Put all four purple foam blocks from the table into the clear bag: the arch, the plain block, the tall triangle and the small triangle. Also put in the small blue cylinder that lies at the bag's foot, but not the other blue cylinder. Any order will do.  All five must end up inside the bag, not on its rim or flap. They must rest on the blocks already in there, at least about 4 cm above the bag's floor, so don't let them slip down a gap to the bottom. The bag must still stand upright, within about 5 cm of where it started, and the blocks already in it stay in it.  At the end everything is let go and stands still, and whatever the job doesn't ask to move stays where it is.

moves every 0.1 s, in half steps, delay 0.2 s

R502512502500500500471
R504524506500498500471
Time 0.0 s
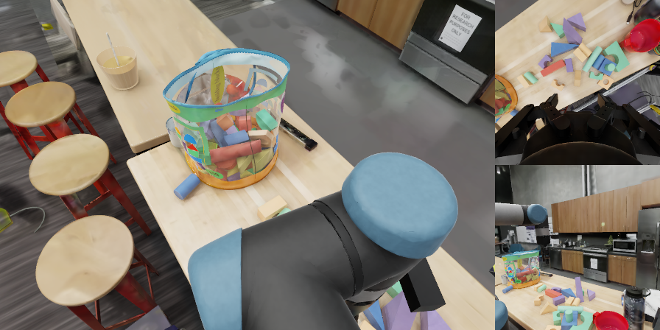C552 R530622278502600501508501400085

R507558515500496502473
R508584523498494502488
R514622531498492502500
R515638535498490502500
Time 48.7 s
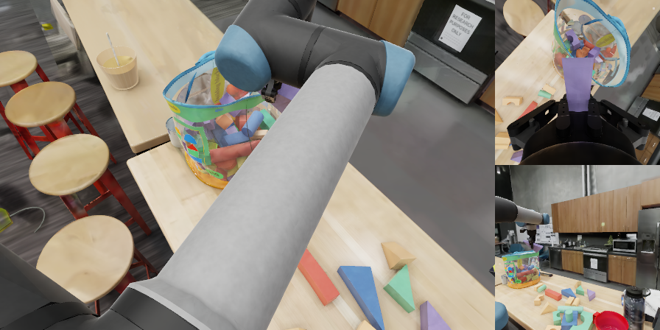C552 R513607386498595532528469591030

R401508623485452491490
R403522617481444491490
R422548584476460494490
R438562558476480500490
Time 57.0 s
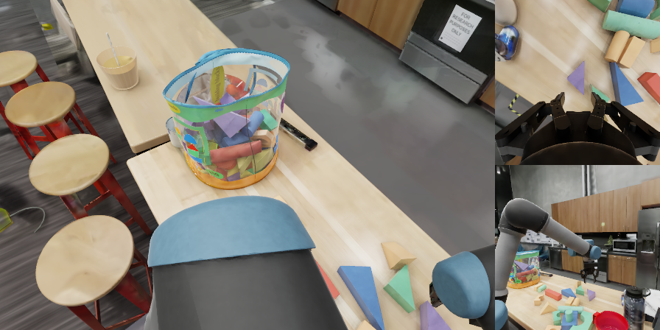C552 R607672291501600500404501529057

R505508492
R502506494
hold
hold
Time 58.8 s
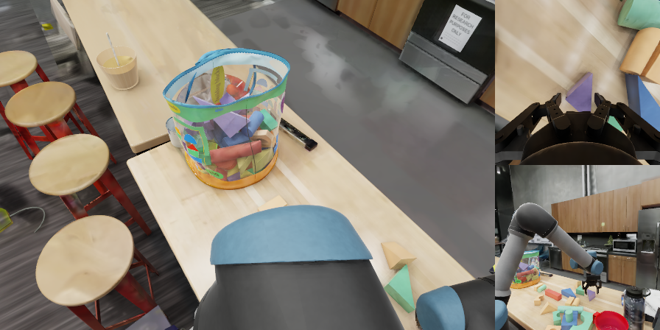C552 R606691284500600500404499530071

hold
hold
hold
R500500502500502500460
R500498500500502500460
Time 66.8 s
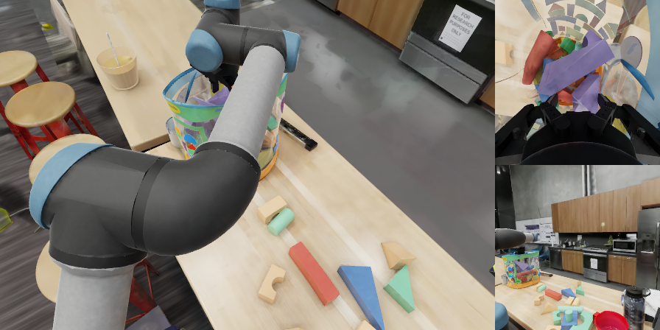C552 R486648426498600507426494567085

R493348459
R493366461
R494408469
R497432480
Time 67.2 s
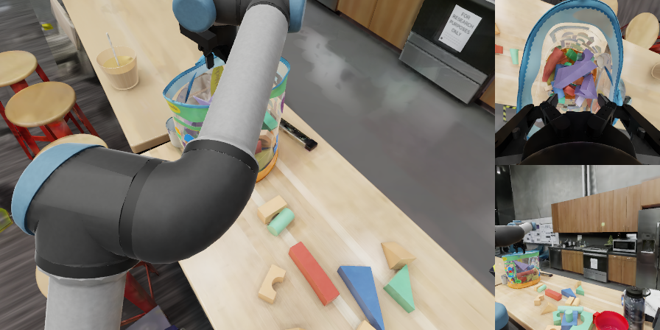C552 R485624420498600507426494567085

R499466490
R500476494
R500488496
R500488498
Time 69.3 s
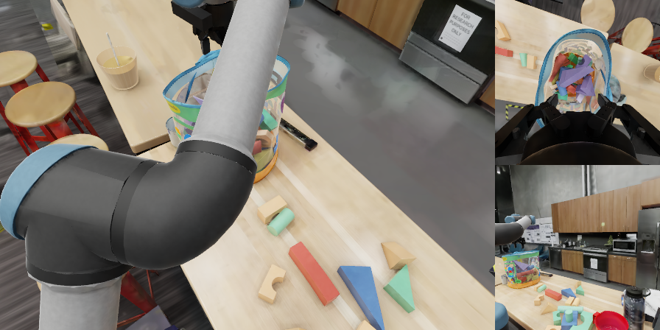C552 R484613417498600508426494567085

done
